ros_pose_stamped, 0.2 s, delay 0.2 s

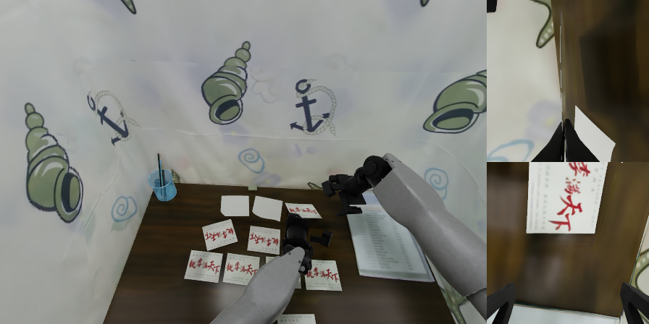R 603 -250 97, 6 32 -94, 98 16 12, 90. L 562 -119 69, 86 -21 -47, -46 10 -88, 1. Base. Camera 160 60 808, 66 0 -75, 1 -100 0
right_pose: {position: {x: 0.6029, y: -0.2498, z: 0.0972}, orientation: {x: -0.633, y: -0.756, z: -0.145, w: 0.081}}
right_gripper: {position: 0.0900}
left_pose: {position: {x: 0.5619, y: -0.1191, z: 0.0690}, orientation: {x: -0.533, y: 0.671, z: -0.407, w: 0.317}}
left_gripper: {position: 0.0011}
base: {forward: 0.0000, left: 0.0000, turn_left: 0.000}

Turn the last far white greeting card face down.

right_pose: {position: {x: 0.5939, y: -0.2890, z: 0.0940}, orientation: {x: -0.638, y: -0.749, z: -0.172, w: 0.038}}
right_gripper: {position: 0.0899}
left_pose: {position: {x: 0.5599, y: -0.1060, z: 0.0739}, orientation: {x: -0.500, y: 0.686, z: -0.429, w: 0.309}}
left_gripper: {position: 0.0000}
base: {forward: -0.0001, left: 0.0001, turn_left: 0.000}
